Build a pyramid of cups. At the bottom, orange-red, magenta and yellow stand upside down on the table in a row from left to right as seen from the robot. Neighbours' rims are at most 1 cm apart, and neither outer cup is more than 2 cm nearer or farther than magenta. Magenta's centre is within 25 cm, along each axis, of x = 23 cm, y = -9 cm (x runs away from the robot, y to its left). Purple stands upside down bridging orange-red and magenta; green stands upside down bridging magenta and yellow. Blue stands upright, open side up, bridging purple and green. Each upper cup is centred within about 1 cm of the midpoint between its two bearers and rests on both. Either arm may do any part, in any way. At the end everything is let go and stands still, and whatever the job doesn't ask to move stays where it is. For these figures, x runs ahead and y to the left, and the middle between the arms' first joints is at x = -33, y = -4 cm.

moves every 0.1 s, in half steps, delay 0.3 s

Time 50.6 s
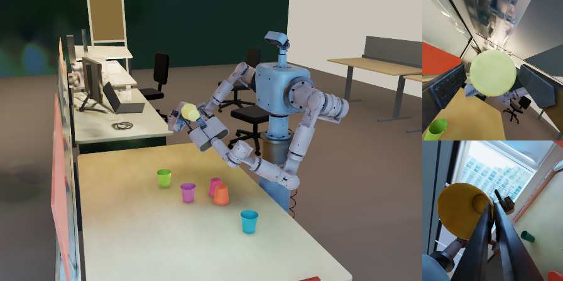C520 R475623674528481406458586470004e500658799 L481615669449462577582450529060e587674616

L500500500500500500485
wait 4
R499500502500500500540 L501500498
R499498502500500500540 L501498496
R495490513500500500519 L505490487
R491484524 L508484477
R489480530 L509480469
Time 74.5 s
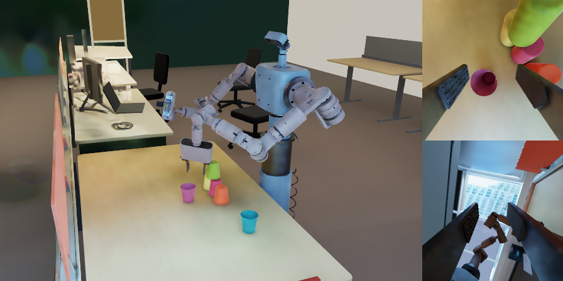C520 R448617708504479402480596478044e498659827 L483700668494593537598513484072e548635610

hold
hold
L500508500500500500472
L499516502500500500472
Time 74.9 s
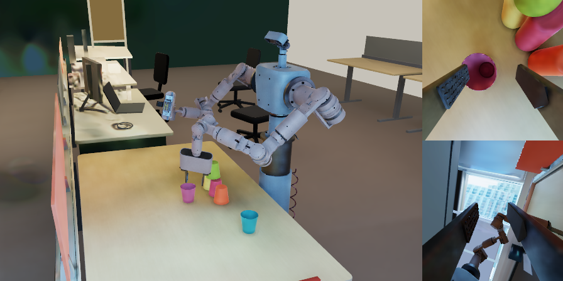C520 R448617708504479402480596478044e498659827 L483702668493593536598514484072e550639609

L497518501498500499490
L499512502
L499510502
L500514500e507516509
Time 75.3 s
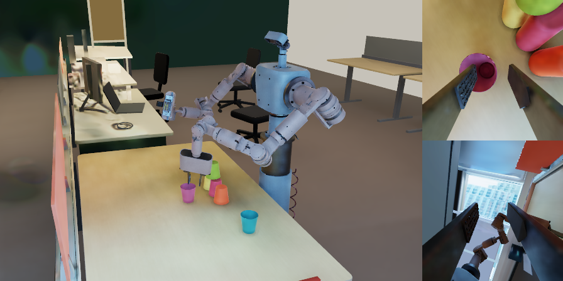C520 R448617708504479402480596478044e498659827 L482704668493593536598513484046e551639609

L501514498e507516509
L502512501
L500510500
L500510500
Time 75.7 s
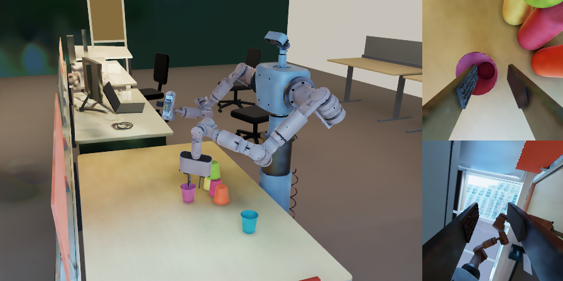C520 R448617708504479402480596478044e498659827 L482707668493593536598513483045e551641611

L500510500
L500508500
L500508500
L500506500
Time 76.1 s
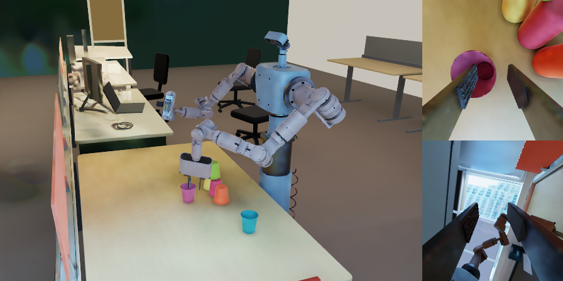C520 R448617708504479402480596478044e498659827 L482709668494593536598513483045e551642611

L500506500
L500506500
L500506500
L500506500
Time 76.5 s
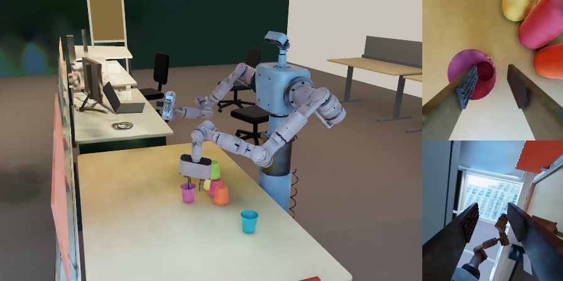C520 R448617708504479402480596478044e498659827 L482710668494593536598513483045e552642611

L500504500
L500504500
L500506500
L500506500
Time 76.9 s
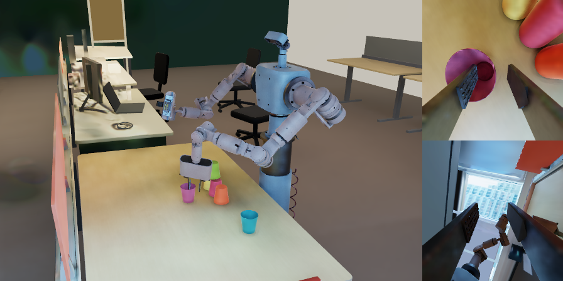C520 R448617708504479402480596478044e498659827 L482711668494593536598513484045e552643612

L500504500
L500504500
L500506500
hold
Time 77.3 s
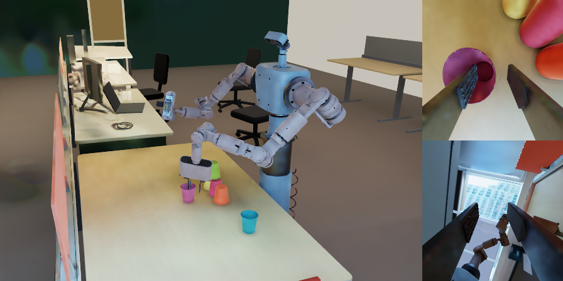C520 R448617708504479402480596478044e498659827 L482712668494593536598513484045e552643612

hold
hold
hold
L500500500500500500460
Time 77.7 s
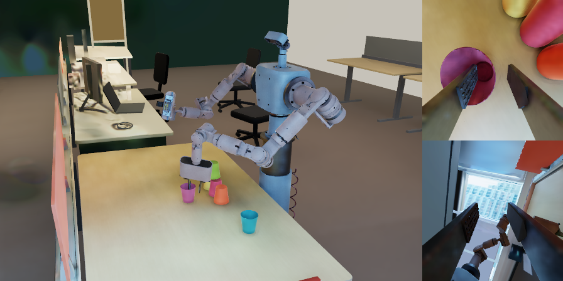C520 R448617708504479402480596478044e498659827 L482712668494593536598513484045e552643612

L500500500500500500460
L500500500500500500481
L500500500500500500494
L500500500500500500495
L500500500500500500495
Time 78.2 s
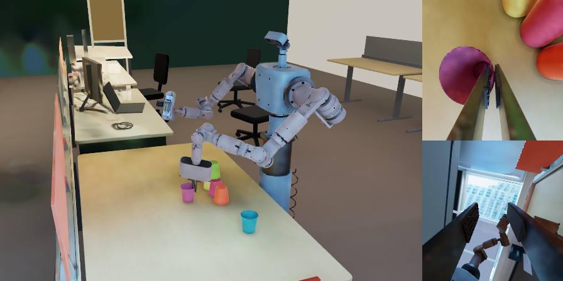C520 R448617708504479402480596478044e498659827 L482713668494593536598513484006e552643612

hold
L500476500502500501495
L500452500504498501495
L497442503516492497495
L497440503527488495495
L495440502532484495495
L495440502532484495495
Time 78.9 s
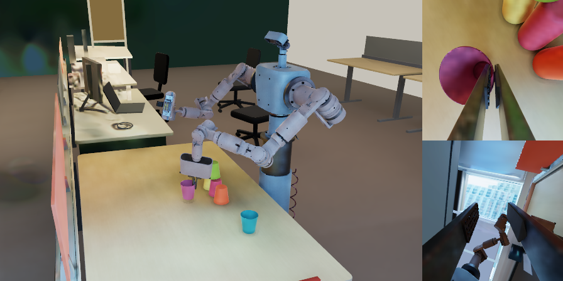C520 R448617708504479402480596478044e498659827 L482705669493591541598514486005e552643610

L494440504530484494495
L494440506530484494495
L493438508531484496495
L493440508532484495495
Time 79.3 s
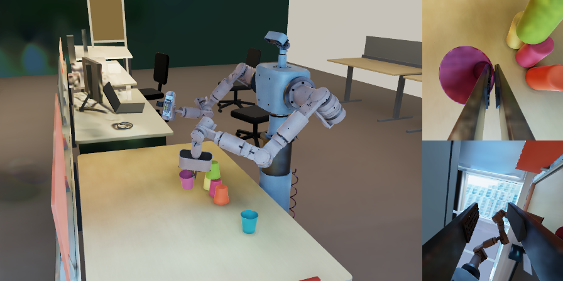C520 R448617708504479402480596478044e498659827 L481692670491580560599511501005e555643605

L492442510532484495495
L490440511532484495495
L490442511532484495495
L490442511532484495495
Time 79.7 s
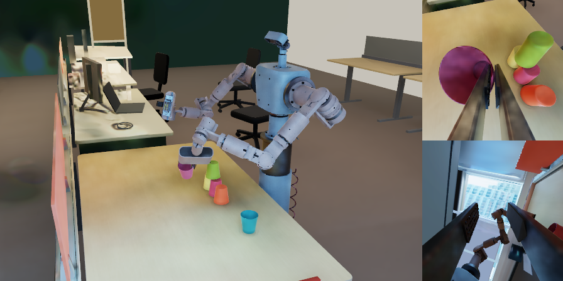C520 R448617708504479402480596478044e498659827 L480679672486564575599505514005e558645602

L490442511532484495495
L489442513529484496495
L488442515529484496495
L488442515532484495495
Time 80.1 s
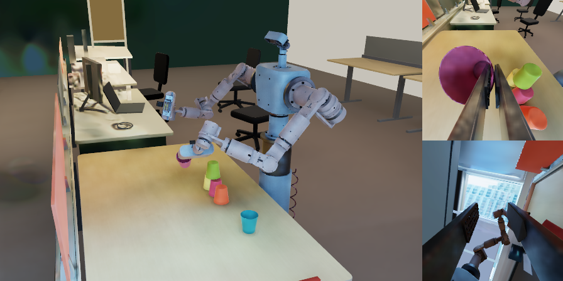C520 R448617708504479402480596478044e498659827 L477667675478545586596496526005e562650603

L488442515532484495495
L486444516532486495495
L486444516531486496495
L485444518532484495495
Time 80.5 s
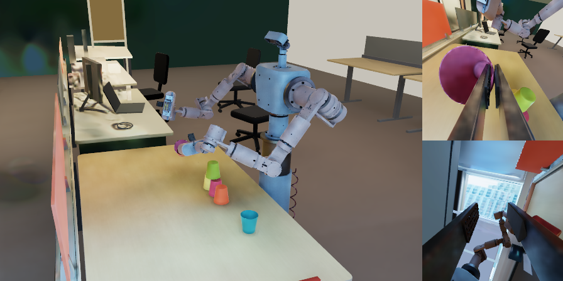C520 R448617708504479402480596478044e498659827 L475654678469526591592485536005e566656606

L487444519532484495495
L487444519531484496495
L484444520531484496495
L484444520532484495495
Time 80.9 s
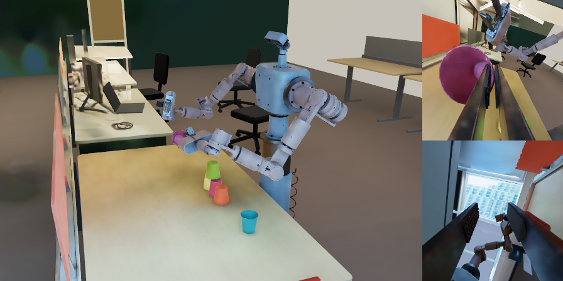C520 R448617708504479402480596478044e498659827 L471642681459506591587472541005e570662613

L484444520532484495495e523524532
L484446520531486496495e522522527
L489460517525488496495
L491468514518490496495
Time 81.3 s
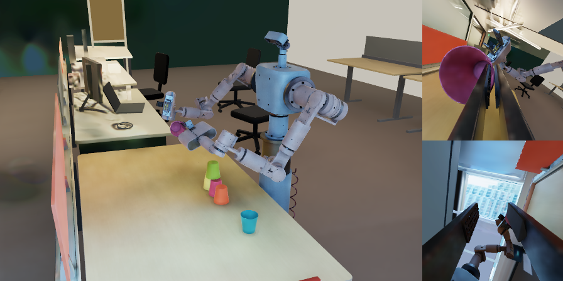C520 R448617708504479402480596478044e498659827 L467629685447486584580459544005e574668622

L495484509509496499495e506504502
L499496504e503500486
hold
hold
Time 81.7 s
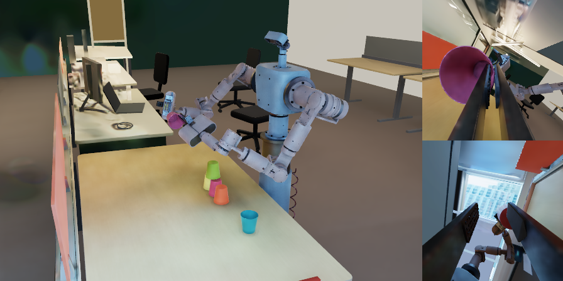C520 R448617708504479402480596478044e498659827 L465622688442476578576451542005e577671627

R509514488500504511500e516516487
R526542469499514532500e552552457
R533564461498524542500e586574438
R524554470499522532500e579560448
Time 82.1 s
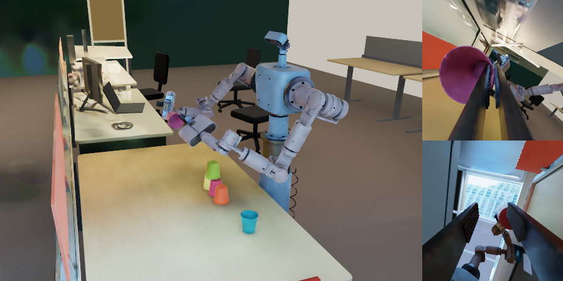C520 R448617708503479402476595479044e501662825 L465622687442476578576451542005e577671626

R509526488500510511500e537526475
R501504498
hold
hold
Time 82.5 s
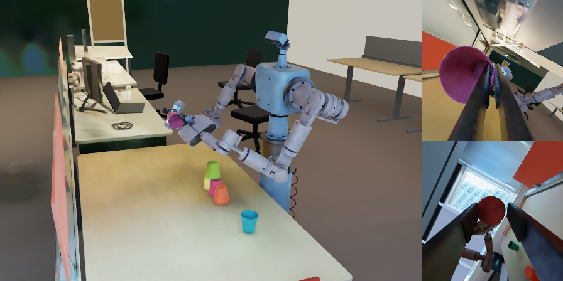C520 R453628702496479402453586484044e511671817 L465622687442476578576451542005e577671626

hold
R502482488498500499538 L498486512
R507464475498500499538 L495476526
R510466472499498502513 L492476527
R510474474 L493478525e488488474
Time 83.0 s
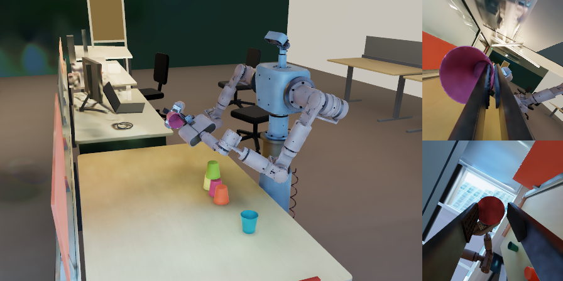C520 R453626701495478403453587483069e512671816 L465622688442477578576450542005e577671626

R505486485 L496486516e494492470
R501496496
hold
hold
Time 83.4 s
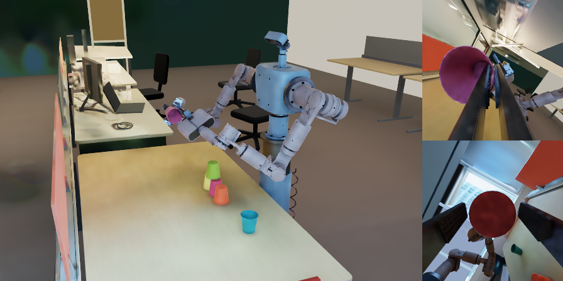C520 R455621696496478403453586482082e510669814 L464617694442476578576451542005e575669625

hold
R500500500500500500463
R500500500500500500463
R500500500500500500483
R500500500500500500483
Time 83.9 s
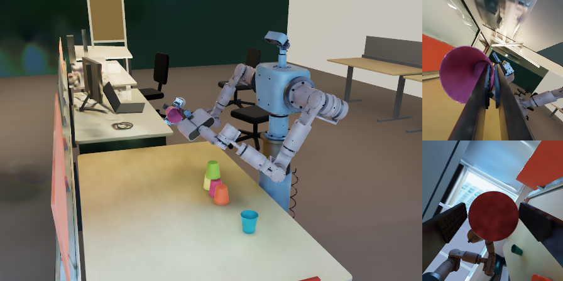C520 R455621696496478403453586483063e510669813 L464617693442476578576451542005e574669624

R500500500500500500483
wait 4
R499498502 L501500498500500500540
R499496502 L501498496500500500540
R495490513 L505490487500500500518
R492484523 L508484477e501492456
R489480530 L509482469e503490446
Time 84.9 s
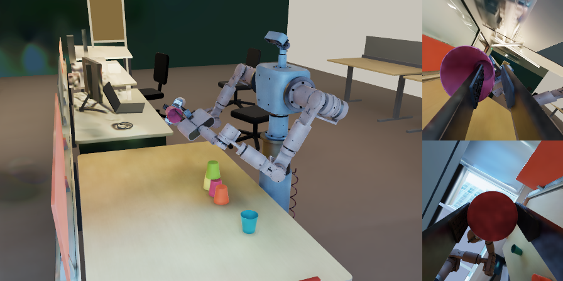C520 R455621696496478403453586482063e509669814 L464617693442476578576451542044e575669622

R488478534 L512482466
R493488519 L507488481
R496498505 L500496494
L500500500
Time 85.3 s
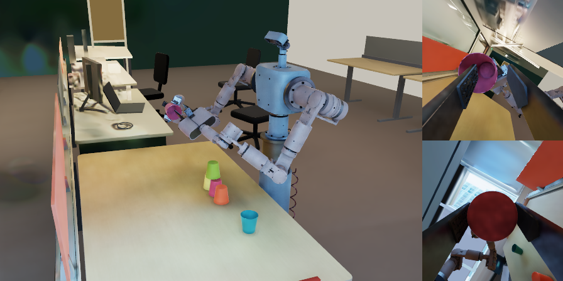C520 R453617702496478403453586483063e508668816 L466613688442476578576451542044e575668617

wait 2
L503512503494502500500e500498494
L515544512477506504500e501492475
L532590516456512510500e501484449
L549636507436520511500e503474427
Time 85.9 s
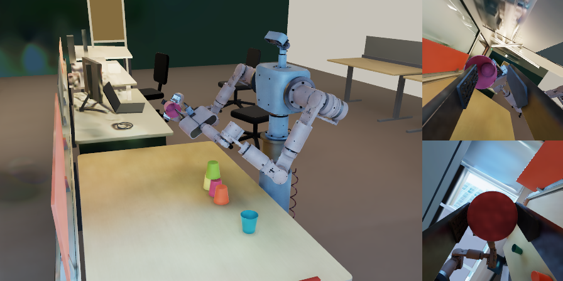C520 R452616703496478403453586483063e507668818 L467613687442477578577452542044e575666613

L564674483422526510500e505460410
L580702444414532509500e509450399
L598714395408540507500e514438392
L614708346408544503500e520428392
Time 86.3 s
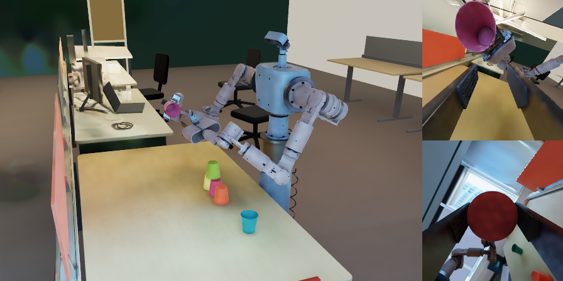C520 R452616703496478403453586483063e507668818 L477640689455510589586479546044e576661600

L626686305414548496500e527422397
L638652278422546486500e532420405
L639608270432542482500e535420417
L633570280444538479500e536426430
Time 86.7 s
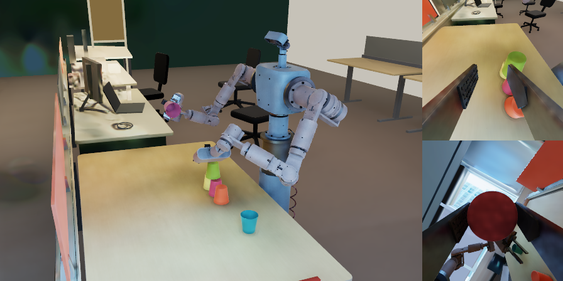C520 R452616703496478403453586483063e507668818 L501684660483566573598507518044e580648580

L620538312457530478500e532438446
L594514360469522480500e526452463
L555502418483512489500e514472479
L520500469493504495500e508490490
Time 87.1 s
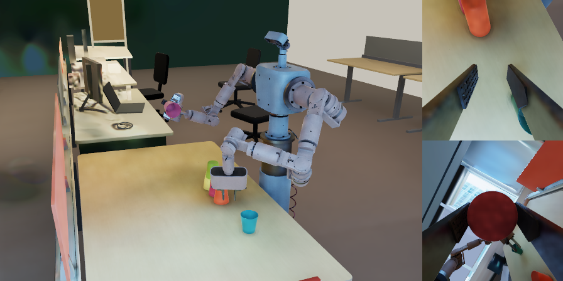C520 R452616703496478403453586483063e507668818 L529701616511591540599494487044e586634565

L505500493
hold
hold
hold
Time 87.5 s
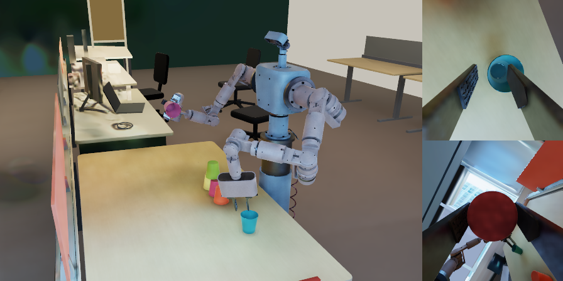C520 R452616703496478403453586483063e507668818 L536702605518593532598487483044e588629562

R512506483503498503490e498498495
R546524442512488513490e489490472
R595550392524474528490e477478445
R642574356531462543490e469464421
R681598347538450559490e465450402
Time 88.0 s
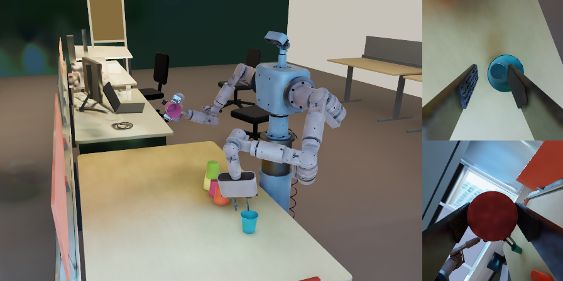C520 R456619698500482402450585484063e505666814 L536702605518593532598487483044e588629562

R704624366544442571490e465434391
R701648403547436581490e468422390
R672664450551432587490e473412392
R617666496551434589490e482406398
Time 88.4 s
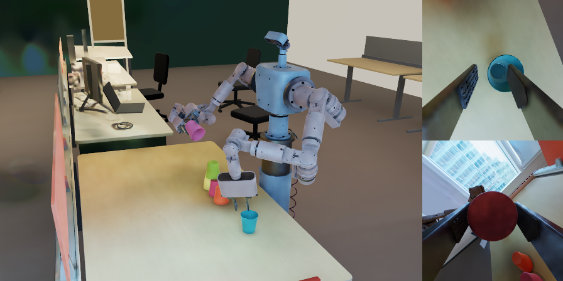C520 R492642668534518408423561483063e499656797 L536702605518593532598487483044e588629562

R556648527546440585490e489412413
R508616543542452573490e496422430
R481578542533466557490e500438447
R478540526519480535490e503462469
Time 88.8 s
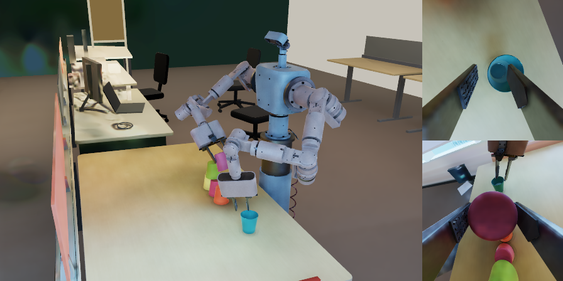C520 R518678665540573445412516456063e495640777 L536702605518593532598487483044e588629562

R490512509508492514490e502484488
hold
hold
hold
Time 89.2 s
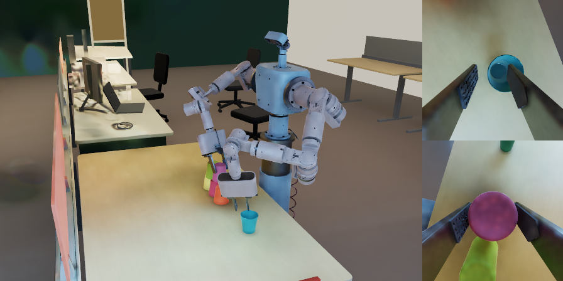C520 R515688671525590464418500443063e495631769 L536702605518593532598487483044e588629562

hold
R497508508 L498506499
R495514515 L499512497
R494514517 L499514497
R495514515 L498512499
R495514513502500501490 L498510499
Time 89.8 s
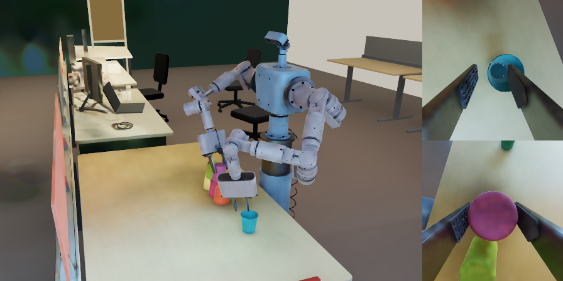C520 R514689673525590465418500442063e495631770 L536702605518593531598487483044e588629562

R497510509 L500508500
R499506504 L500510500
R499506502 L500512500
R500506500 L500512500
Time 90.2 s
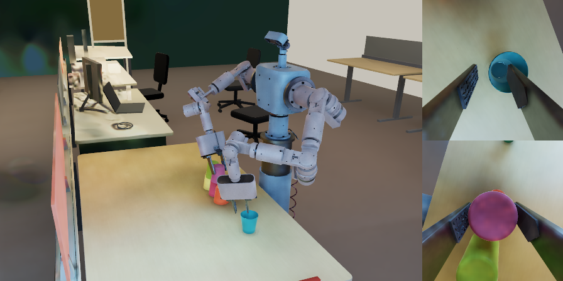C520 R513692675525590465418500442063e494632772 L535705604518593531598487483044e588630562

R500504500 L500512500
R500504500 L500512500
R500504500 L500510500
R499504502e494492504 L500508500
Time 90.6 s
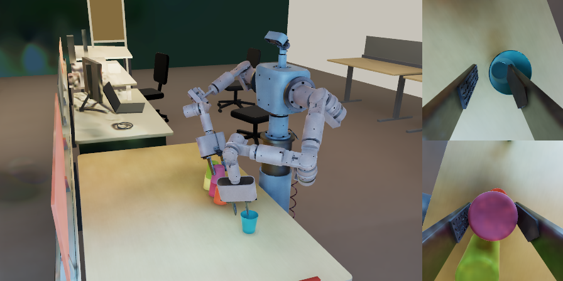C520 R514693675525590465418500442063e494633772 L535707604518593531598487483044e588631563

R499504502e492492504 L500508500
R497502501 L500508500
R498502499 L499506502
R500502500 L499504502
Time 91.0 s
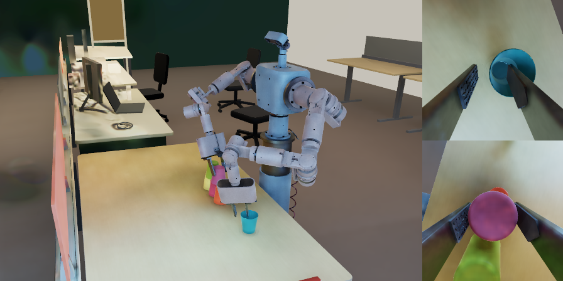C520 R514694676525591465419500442063e494633773 L535709604518593531598487483044e588632563

R500504500 L500504500
L500506500
L500506500
R500502500 L500506500
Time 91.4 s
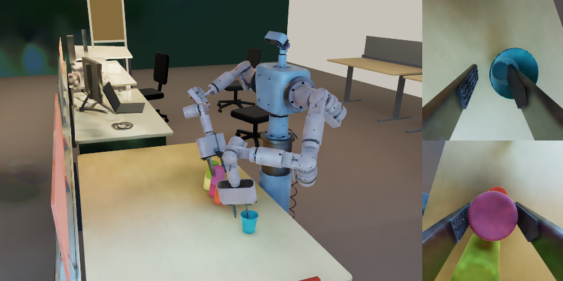C520 R513694676524591465418500442063e493632773 L535710604518593531598487483044e588633563

L500506500
R500502500 L499504502
R500504500 L499504502
L500506500
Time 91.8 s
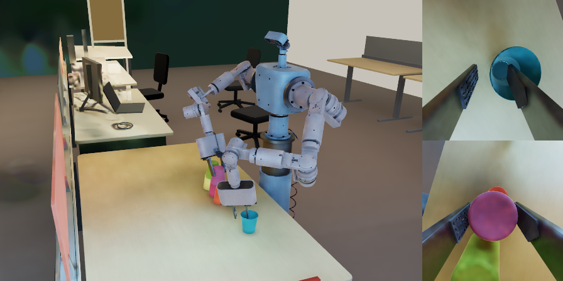C520 R513694676524591465418500442063e493632773 L535711604518593531598487483044e588633563

L502506501
R500502500 L502504501
hold
hold
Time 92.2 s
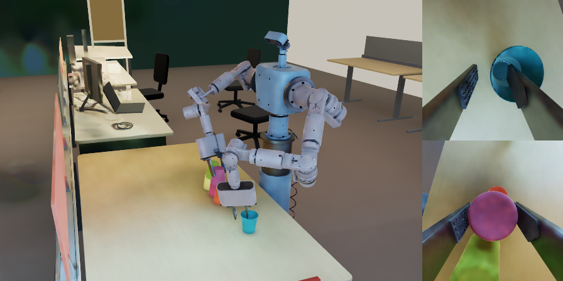C520 R513695676525591465418500442063e493633773 L535712604518593531598487483044e588633564

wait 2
R500500500500500500514 L500500500500500500460
R500500500500500500511 L500500500500500500460
L500500500500500500482
L500500500500500500494
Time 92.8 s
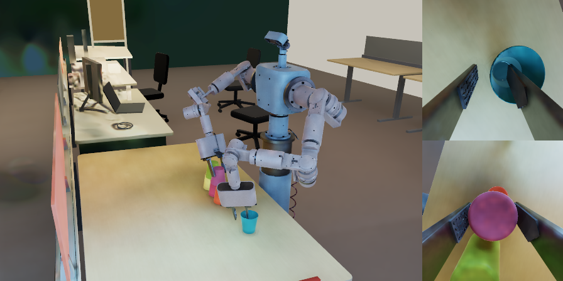C520 R513695676525591465418500442070e493633773 L535712604518593532598487483018e589634564

L500500500500500500495
L500500500500500500495
R497478508 L493480512
R495454515 L489458526
R485432535 L477440551501496503495
R479422552 L468430571501494503495
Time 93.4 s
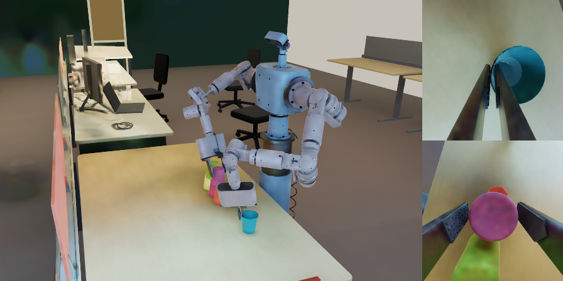C520 R513694676525591466418500442074e492632774 L535712605518593531598486483006e587633564

R470424564 L462428580500496500495
R468426569 L461430584500494500495
R466430575 L460432586501494503495e441496540
R467432579 L462434586501496503495e439496546
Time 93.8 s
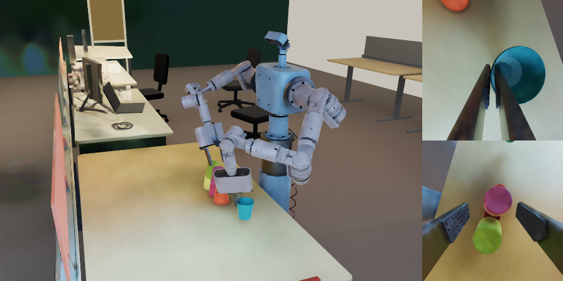C520 R510679686525591466419500442074e486627781 L530698618517593532598486488006e580631567

R466434581 L462436588501496503495
R464436583 L460436587501494503495
R463436584 L462436588500494500495
R465436585 L462436588500496500495
